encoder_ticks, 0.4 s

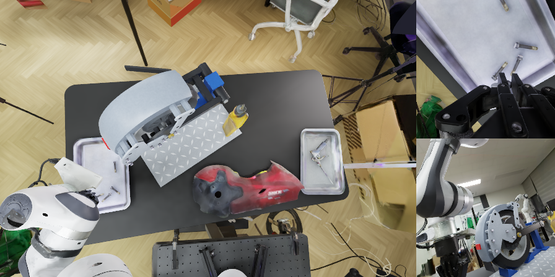R joints 36 37 12 -106 -10 143 -90, 428 478 107, 0 2 -100, -59 -81 -2, 13. Camera 461 135 904, 15 -15 -98, -13 -98 13
2459,2469,2190,839,1937,3674,1019,13

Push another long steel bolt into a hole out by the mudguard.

2451,2300,2160,634,2009,3738,1215,0
